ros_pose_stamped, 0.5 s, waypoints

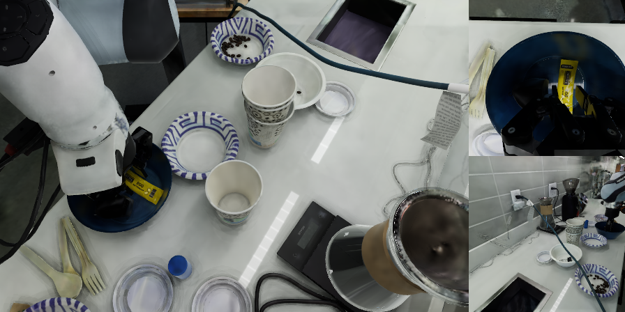R 748 59 29, -1 0 -100, -84 54 0, 36. Camera 959 240 540, -46 1 -89, 1 100 0
pose: {position: {x: 0.7483, y: 0.0591, z: 0.0289}, orientation: {x: 0.479, y: -0.878, z: 0.000, w: 0.005}}
gripper: {position: 0.0365}

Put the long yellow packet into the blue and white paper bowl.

pose: {position: {x: 0.7503, y: 0.0598, z: 0.0159}, orientation: {x: 0.480, y: -0.877, z: -0.001, w: 0.004}}
gripper: {position: 0.0337}
